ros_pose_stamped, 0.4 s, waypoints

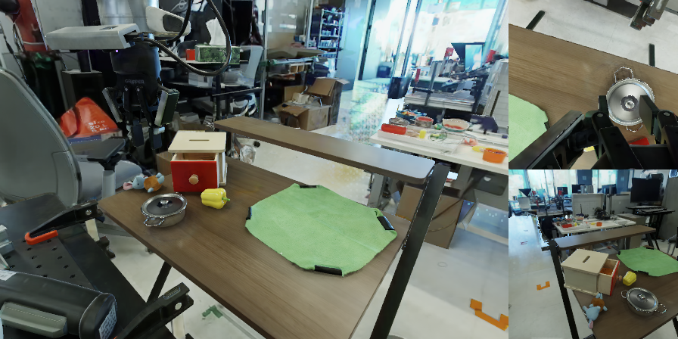R 453 137 210, -3 -7 -100, -40 91 -6, 37. Camera 244 -343 379, 65 64 -41, 72 -70 3
pose: {position: {x: 0.4526, y: 0.1374, z: 0.2103}, orientation: {x: 0.204, y: -0.978, z: 0.033, w: 0.020}}
gripper: {position: 0.0365}

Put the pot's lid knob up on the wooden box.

pose: {position: {x: 0.5006, y: 0.1949, z: 0.0897}, orientation: {x: 0.414, y: -0.910, z: -0.001, w: 0.003}}
gripper: {position: 0.0358}
